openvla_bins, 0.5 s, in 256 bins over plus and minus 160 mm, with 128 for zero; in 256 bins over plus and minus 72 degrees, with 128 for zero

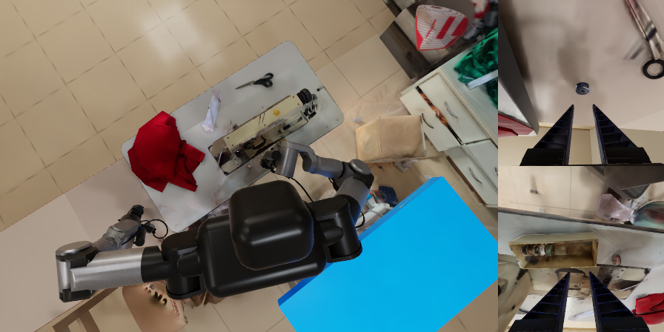R 85 -44 1064, -13 -2 99, -74 67 -8, 34. L -574 220 1109, -33 -15 93, -60 79 -9, 35. Camera 1131, 1 -11 -99

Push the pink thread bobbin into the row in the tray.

69 164 151 128 128 129 87 128 128 128 128 128 128 85
